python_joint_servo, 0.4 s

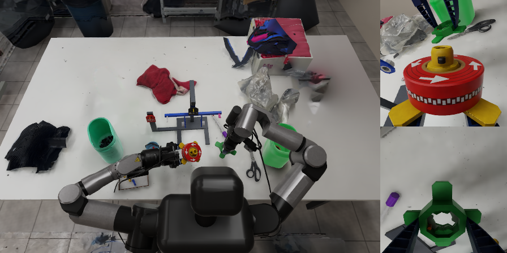R joints -99 -70 59 -107 -108 92 92, 358 -127 140, 6 12 -99, -89 46 0, 62. L joints -30 91 -34 -132 -39 -20 1, 337 57 124, 29 -90 -34, -90 -14 -41, 44. Camera -125 43 1157, 51 0 -86, -1 -100 -1
right.servo_j([-1.721, -1.219, 1.028, -1.862, -1.893, 1.607, 1.611])
right.gripper.move(0.062)
left.servo_j([-0.531, 1.590, -0.588, -2.306, -0.689, -0.344, 0.021])
left.gripper.move(0.044)

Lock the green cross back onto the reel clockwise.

right.servo_j([-1.689, -1.245, 0.822, -2.016, -1.937, 1.642, 1.212])
right.gripper.move(0.045)
left.gripper.move(0.020)
